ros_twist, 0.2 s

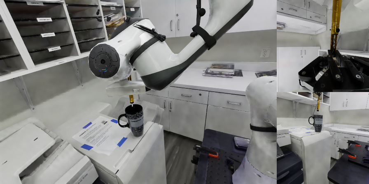R 520 -82 346, 42 -84 -34, 89 45 0, 18. Camera 174 403 518, 48 -75 -45, -87 -48 -12

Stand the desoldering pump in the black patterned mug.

twist: {linear: {x: -0.011, y: 0.023, z: -0.134}, angular: {x: -0.11, y: -0.06, z: 0.00}}
gripper: {position: 0.000}
